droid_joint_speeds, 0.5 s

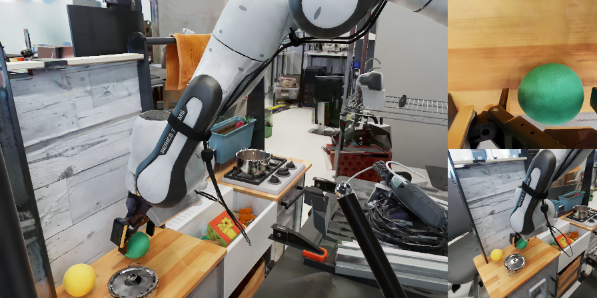R joints 24 66 -9 -88 13 168 8, 697 178 143, 26 1 -96, -1 100 1, 88. Camera 119 684 638, 51 -80 -32, -84 -54 0

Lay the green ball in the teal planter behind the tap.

[0.00, 0.00, 0.00, -0.01, 0.01, 0.00, 0.00, 0.00]
